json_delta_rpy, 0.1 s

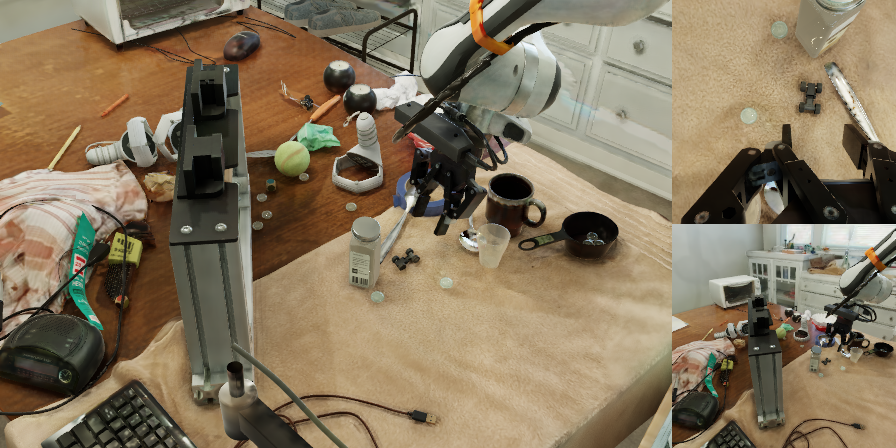R 508 -86 73, 12 34 -93, 95 -31 0, 47. Camera 33 787 879, 46 -62 -64, -80 -60 0

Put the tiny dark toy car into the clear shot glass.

{"arm": {"position": {"x": 1.0, "y": 1.1, "z": -1.8}, "rotation": {"roll": 0.0, "pitch": 0.0, "yaw": -0.6}, "grip": 0.56}}
